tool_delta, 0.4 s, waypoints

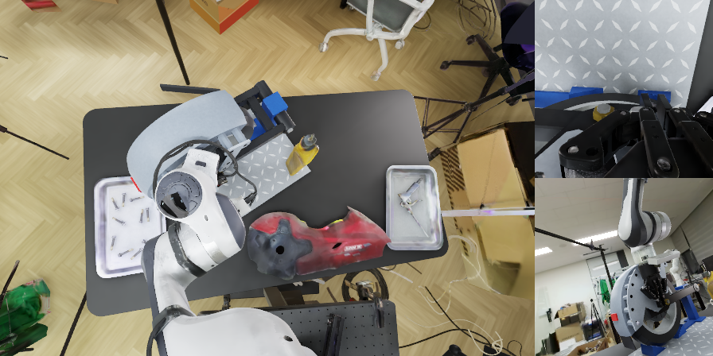R -79 722 91, 2 99 16, -83 11 -54, 13. Camera 904, 13 98 17, 99 -13 0

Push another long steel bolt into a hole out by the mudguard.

R499500501500499500487
